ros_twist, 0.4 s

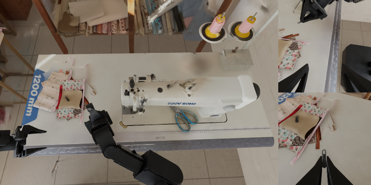R 655 -26 60, 70 36 -61, 47 -89 1, 8. L 528 156 118, 15 -77 -62, -98 -19 0, 61. Base. Camera 425 -200 827, 40 -3 -92, -2 -100 3

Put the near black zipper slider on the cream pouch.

right_twist: {linear: {x: 0.077, y: 0.125, z: -0.020}, angular: {x: -0.03, y: 0.03, z: 0.29}}
right_gripper: {position: 0.000}
left_twist: {linear: {x: 0.000, y: 0.000, z: 0.000}, angular: {x: 0.00, y: 0.00, z: 0.00}}
left_gripper: {position: 0.062}
cmd_vel: {linear: {x: 0.000, y: 0.000}, angular: {z: 0.000}}
